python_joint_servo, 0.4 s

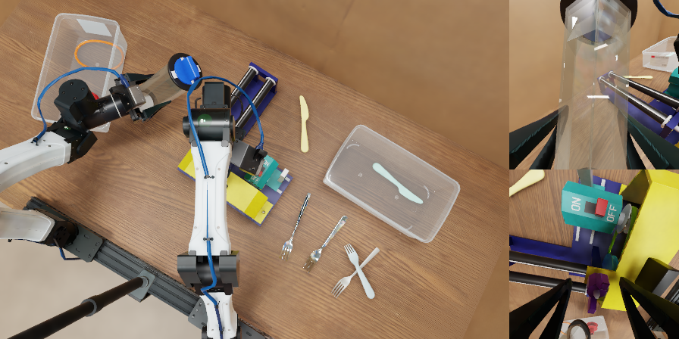R joints 31 129 131 -91 0 112, 381 -38 161, 0 -1 -100, -99 -14 0, 66. L joints 3 90 40 40 35 26, 438 173 190, 82 -54 -20, -58 -76 -29, 65. Camera 271 -180 959, 14 8 -99, 49 -87 0
right.servo_j([0.544, 2.243, 2.282, -1.583, 0.006, 1.957])
right.gripper.move(0.066)
left.servo_j([0.055, 1.574, 0.694, 0.702, 0.619, 0.457])
left.gripper.move(0.065)

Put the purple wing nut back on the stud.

right.servo_j([0.547, 2.219, 2.256, -1.575, 0.013, 1.021])
right.gripper.move(0.067)
left.gripper.move(0.024)
